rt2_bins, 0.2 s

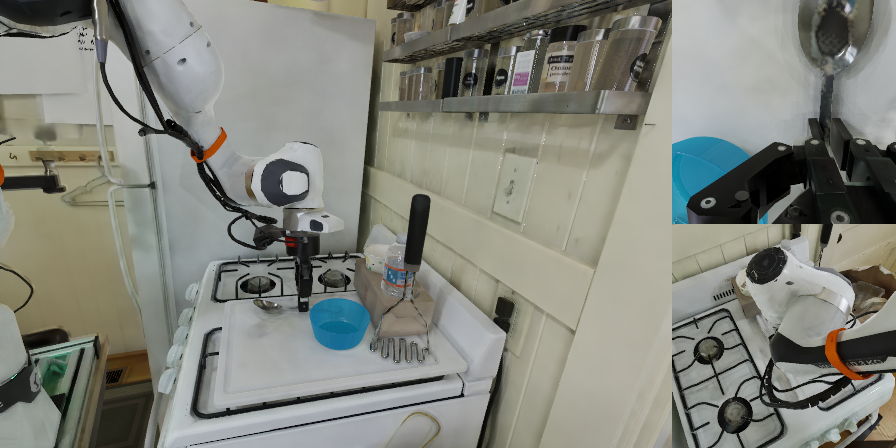R 505 52 83, -5 -19 -98, 28 94 -20, 11. Camera 259 -536 493, 45 83 -32, 89 -46 6

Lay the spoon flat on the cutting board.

0 128 128 127 128 128 128 255
